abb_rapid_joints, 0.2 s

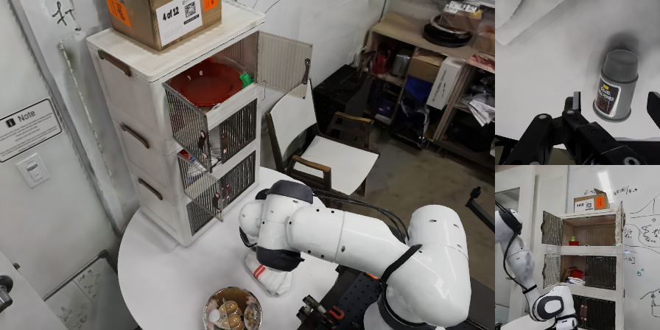R joints 26 90 -34 -95 52 159 83, 473 -218 47, -18 -37 -91, 91 -42 -1, 66. Camera 5 539 1357, 48 -50 -72, -72 -69 0
MoveAbsJ [26.4,90.3,-33.8,-95.0,52.0,158.9,82.9], vmax, fine, tool0;
g_MoveTo 65.6;

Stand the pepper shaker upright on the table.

MoveAbsJ [26.3,91.5,-34.1,-92.6,51.8,158.1,83.9], vmax, fine, tool0;
